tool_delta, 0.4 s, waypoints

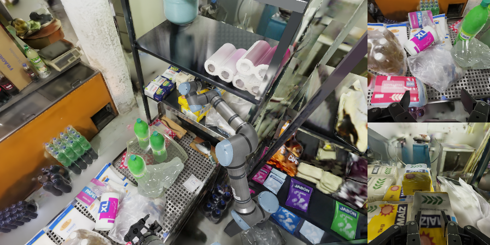R 190 954 1052, 61 46 65, 74 -3 -67, 36. L -174 923 98, -38 87 32, 66 1 76, 88. Camera 1341, 0 81 59, 100 0 0

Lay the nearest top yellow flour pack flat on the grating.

R523493545488503500486 L500500500500500500501
